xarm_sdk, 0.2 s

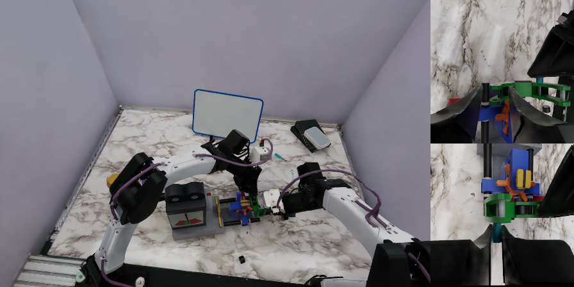R 234 -163 98, -2 76 -64, 93 25 26, 11. L 312 -120 103, -7 -82 -57, -87 -23 43, 36. Camera -77 5 810, 63 4 -78, 9 -100 3
right.set_servo_cartesian([234.3, -163.3, 97.7, 158.1, -46.0, 121.0])
right.set_gripper_position(103)
left.set_servo_cartesian([312.4, -120.2, 102.9, 142.7, -44.4, -47.2])
left.set_gripper_position(354)

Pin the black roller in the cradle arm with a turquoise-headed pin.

right.set_servo_cartesian([242.4, -152.7, 100.2, 151.3, -46.6, 126.9])
right.set_gripper_position(0)
left.set_servo_cartesian([309.0, -119.5, 99.1, 141.8, -43.6, -47.3])
left.set_gripper_position(339)
